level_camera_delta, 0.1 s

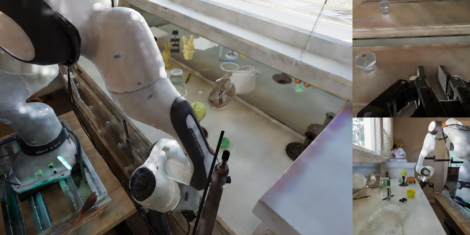R 40 732 319, 33 91 25, -60 0 80, 26. Camera 587, 0 69 73, 100 0 0

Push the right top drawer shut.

R486471490502501498501
